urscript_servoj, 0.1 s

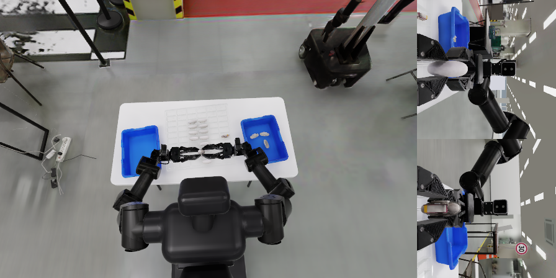R joints -21 -29 41 -68 -36 -25 69, 381 -12 180, -1 100 0, 100 1 -2, 32. L joints -17 27 -35 -66 31 -25 -71, 380 20 167, 2 -100 0, -100 -2 0, 22. Camera 6 -22 1328, 37 -2 -93, -5 -100 0
servoj([-0.3665, -0.5112, 0.7091, -1.1801, -0.6282, -0.4432, 1.2109]) # right
rq_move(177) # right
servoj([-0.2992, 0.4762, -0.6115, -1.1576, 0.5458, -0.4392, -1.2460]) # left
rq_move(200) # left

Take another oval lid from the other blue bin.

servoj([-0.3242, -0.6206, 0.6927, -1.2890, -0.6468, -0.3661, 1.1461]) # right
rq_move(154) # right
servoj([-0.3010, 0.5318, -0.6175, -1.2264, 0.5168, -0.3710, -1.2153]) # left
rq_move(255) # left
